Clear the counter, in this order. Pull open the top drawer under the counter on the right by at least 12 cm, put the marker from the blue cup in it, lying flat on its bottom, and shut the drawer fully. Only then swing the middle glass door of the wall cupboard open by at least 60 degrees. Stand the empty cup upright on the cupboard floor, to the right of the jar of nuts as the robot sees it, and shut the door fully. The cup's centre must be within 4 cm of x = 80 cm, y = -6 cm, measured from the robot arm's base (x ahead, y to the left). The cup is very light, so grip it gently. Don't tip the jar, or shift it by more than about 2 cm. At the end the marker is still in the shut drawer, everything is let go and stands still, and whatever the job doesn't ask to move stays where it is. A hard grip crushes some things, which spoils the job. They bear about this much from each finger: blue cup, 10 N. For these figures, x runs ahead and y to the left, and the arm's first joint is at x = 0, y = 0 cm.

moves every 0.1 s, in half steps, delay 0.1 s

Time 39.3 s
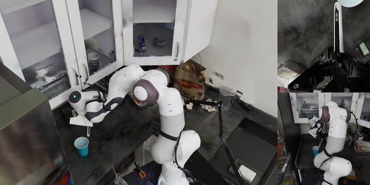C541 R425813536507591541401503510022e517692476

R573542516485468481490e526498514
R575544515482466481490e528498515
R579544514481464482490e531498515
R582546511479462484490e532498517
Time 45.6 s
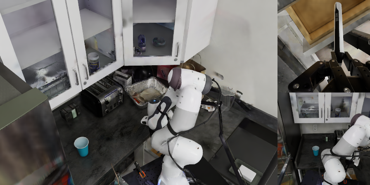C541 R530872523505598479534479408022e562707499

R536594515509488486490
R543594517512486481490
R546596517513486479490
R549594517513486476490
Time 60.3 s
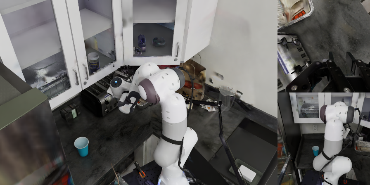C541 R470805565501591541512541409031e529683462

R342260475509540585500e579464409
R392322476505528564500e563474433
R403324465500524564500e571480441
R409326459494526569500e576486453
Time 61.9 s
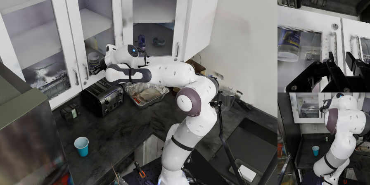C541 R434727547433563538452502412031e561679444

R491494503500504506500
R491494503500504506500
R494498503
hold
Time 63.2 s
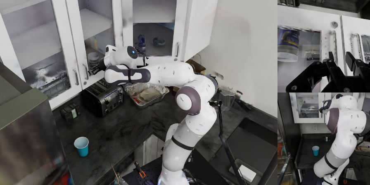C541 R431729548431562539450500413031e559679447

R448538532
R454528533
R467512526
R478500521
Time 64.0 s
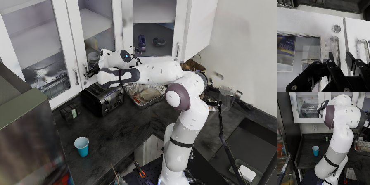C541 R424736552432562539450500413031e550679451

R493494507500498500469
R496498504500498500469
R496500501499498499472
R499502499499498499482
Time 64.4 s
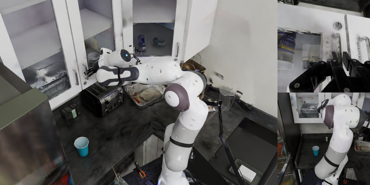C541 R423735553431561539451501413009e549679451

R501502499499498499491
R501502499499498499491
R501502499499500499491
hold
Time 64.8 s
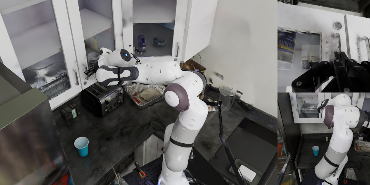C541 R423735553431561539451500413009e550679451

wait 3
R517502489500498500491
R532502478500496500491
R556502463500492500491
R581502446500488500491
R578502449500488503491
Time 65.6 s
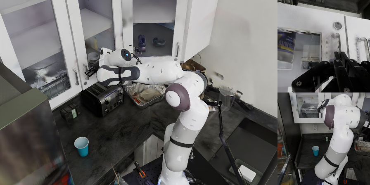C541 R426735551431562537453501412009e553679451

R592502446500488503491
R601502446501486504491
R599502451503488503491
R609502452503488503491
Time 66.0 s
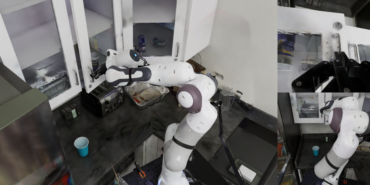C541 R435735545428562532459500409009e566681448

R615502455503488503491
R609502461503490503491
R614502467504490504491
R615502471504490504491
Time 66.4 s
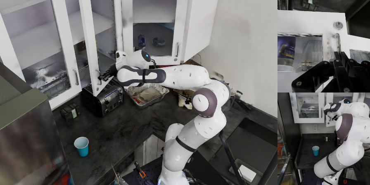C541 R449735538426562526466499406009e581686443

R608502478504492504491
R612502482504492504491
R615502488504492504491
R606502490504492504491
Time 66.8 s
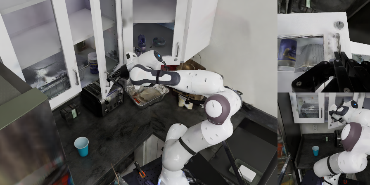C541 R462735535424561521473498404009e593693438

R610502498505492506491
R612502502507492504491
R603502504507494504491
R604502512506494503491
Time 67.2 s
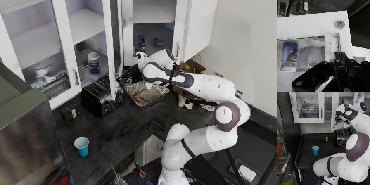C541 R476735535421560515479498402009e601700433

R606502516506494503491
R597502518506494503491
R600502524506494503491
R601502528504494502491
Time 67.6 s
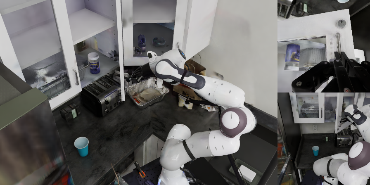C541 R489735536419558511485498401009e607706430

R594502530504494502491
R595502537504494499491
R596502541504492499491
R588502541504494499491
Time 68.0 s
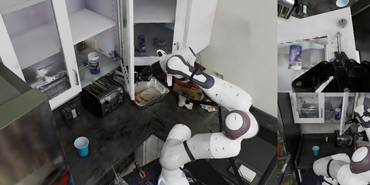C541 R500735539418557507490498400009e610709429

R588502546504494499491
R586502551503492500491
R576502549503492500491
R576502555503490500491
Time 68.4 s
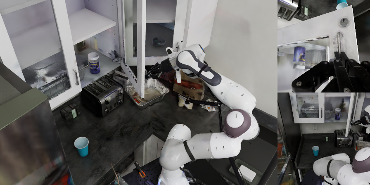C541 R514735545417556503495499400009e612711432

R576502560503490500491
R569502559501490499491
R570502566503490497491
R569504570503490497491
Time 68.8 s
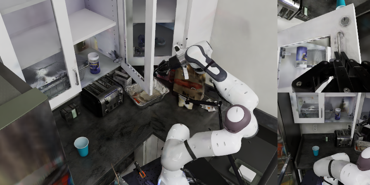C541 R524734552416555498502499400009e613713439

R566504570502492496491
R559504568502494496491
R550504562503496494491
R541504555503496494491
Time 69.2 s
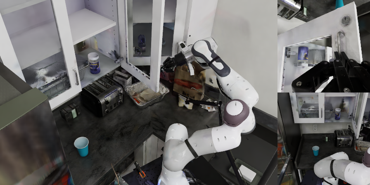C541 R531734559416553493508499400009e614715447

R534504551502498493491
R527504543502500493491
R524504540502502493491
R522504537503502494491
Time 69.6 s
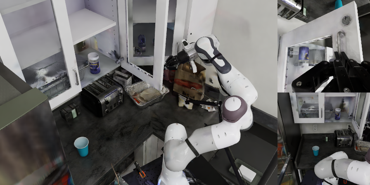C541 R535734562416553491510499401009e613716452

R522504537503502494491
R522504537503502494491
R520504536503502494491
R516504532502504493491
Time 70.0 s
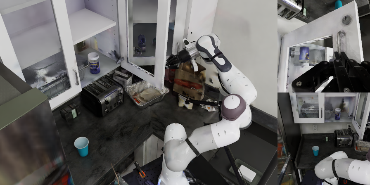C541 R536734565416553490512499401009e613716454

R512504527502504493491
R509504524502504493514
R508504523503504494510
R506504521503504494510
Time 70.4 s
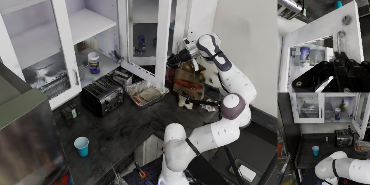C541 R537734566416553490512499401018e613716456

R504506519502504493500
R500506514503502494500
R495504510
R496504507
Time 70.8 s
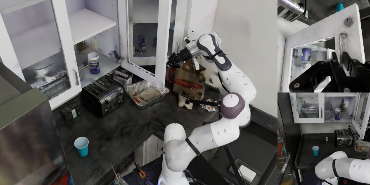C541 R538735567417556491511500401019e612716456

R496502507
R497502506
R497500506
R498500504
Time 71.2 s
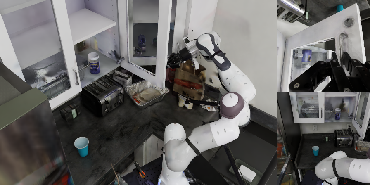C541 R538735568418556491511500401019e612715457

R497500503
hold
hold
hold
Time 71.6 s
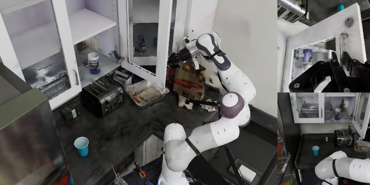C541 R538735568418556492510500401019e612715457

hold
R497500497
R497500497
R497500497
R499500496
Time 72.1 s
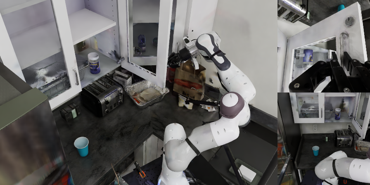C541 R538735568417556492510501401019e612715457

R502500496
R502498496
R503498497
R503498497
R503498497
R526498498
R548498501
R572504489499504496500
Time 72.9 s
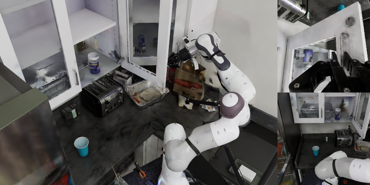C541 R539735569417556492510500400019e612715456

R588510474497504491500
R568520444496508484500
R541526421495510477500
R513532403495514472500
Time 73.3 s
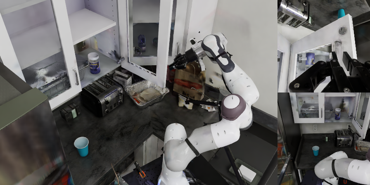C541 R549737565419559495505499400019e613715450

R500528421495510474500
R494536423495514474500
R492544425495516472500
R490548416495518469500
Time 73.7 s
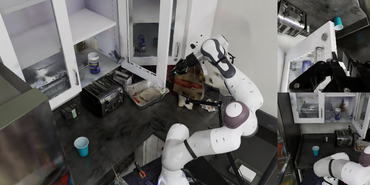C541 R548740551427569499498496400019e611711435

R495540433495516474500
R495542431495516474505
R497546426495518472505
R493550416495520469500
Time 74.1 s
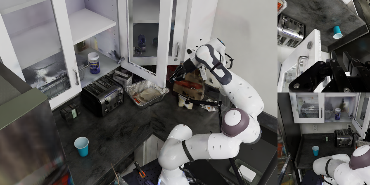C541 R547744541436577502490494401024e607708422

R495542436496516476500
R488546435498516474500
R484550433499518473500
R478552430499518473500
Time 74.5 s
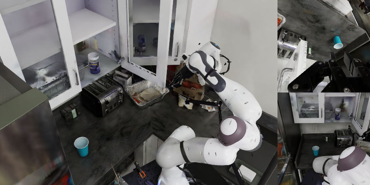C541 R545749533446584504483494402024e602707412

R467558433501518469500
R459564437504518466500
R459560448504516469500
R450564462507514469500
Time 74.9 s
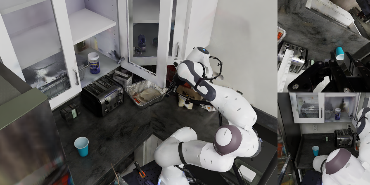C541 R538757523463593509475499403024e596706403

R446568474508514468500
R444568481508514468500
R441570493508512468500
R440570504508510468500
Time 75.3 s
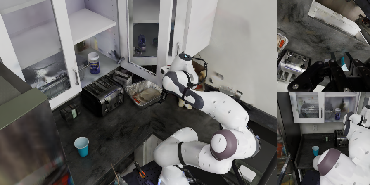C541 R528765521478596515470508405024e591703402

R439572514508508468500
R459556514504506475500
R456556517504506475500
R450556523505506473500
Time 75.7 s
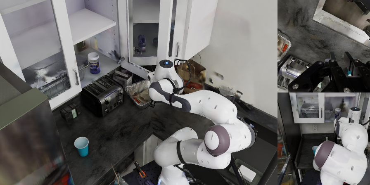C541 R519772523491597520469517406024e585696406

R437560524505506470500
R453550517502504476500
R450554517502504476500
R448554521505504473500
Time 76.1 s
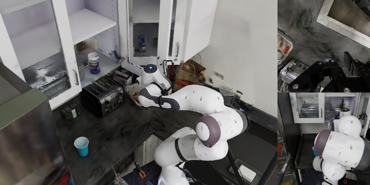C541 R510779524502597524470523407024e576688414

R438556525506506472500
R453544520505504476500
R447548517504502477500
R444552514506500478500
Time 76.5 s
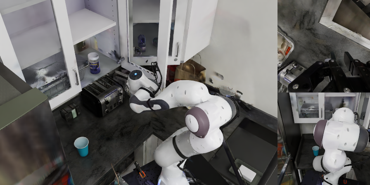C541 R501786526512595528473530409024e566682422

R435558512508498476500
R450548508505500482500
R448550503505496482500
R446552501506494483500
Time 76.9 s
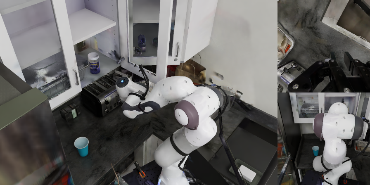C541 R493792525519593532478535409024e557679429

R436556497508492482500
R452546496506494486500
R449550490505492487500
R447552487506488489500
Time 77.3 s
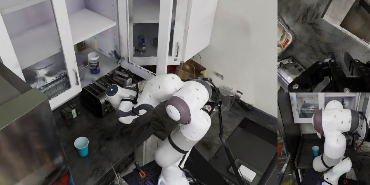C541 R483799523523590537486541410024e548678436

R438556481507484487500
R455546485506490489500
R452550482506488489500
R448552483507486490500
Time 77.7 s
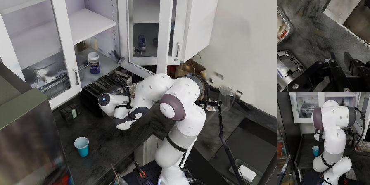C541 R476804519523588542495544411024e542678440

R440556477507484490500
R455548485506490492500
R452550482505488490500
R448552483506486489500
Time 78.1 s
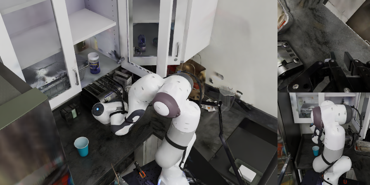C541 R466811515522585548506548412024e533679445

R438558478509484489500
R455548485506490492500
R451550486503490492500
R447550490503488492500
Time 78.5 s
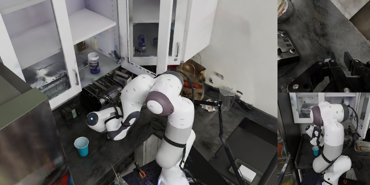C541 R458817510519584551513550414024e526681449

R440552488504486493500
R430558487500484494500
R427562486497484497500
R427560489494484500500
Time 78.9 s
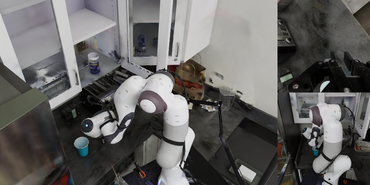C541 R448823507515583553522550416024e518684453

R424560495491484503500
R422560496487484504500
R428556499486484505500
R426556503481482507500
